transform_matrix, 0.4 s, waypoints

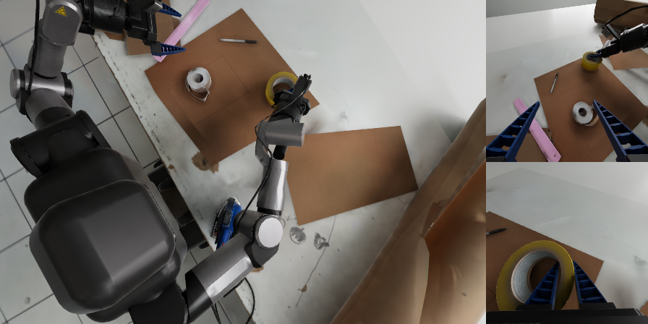R 605 114 58, 60 42 -68, 57 -82 0, 26. L 345 412 222, 76 -32 -57, -38 -92 1, 101. Camera 285 -51 933, 4 6 -100, 86 -51 0
right matrix: 0.560 0.568 0.603 0.605 0.385 -0.823 0.418 0.114 0.734 -0.002 -0.679 0.058; gripper: 0.026
left matrix: 0.532 -0.381 0.756 0.345 -0.211 -0.924 -0.318 0.412 0.820 0.009 -0.572 0.222; gripper: 0.101

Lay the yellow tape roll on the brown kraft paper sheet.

right matrix: 0.565 0.567 0.600 0.603 0.387 -0.824 0.415 0.111 0.729 -0.002 -0.684 0.039; gripper: 0.000
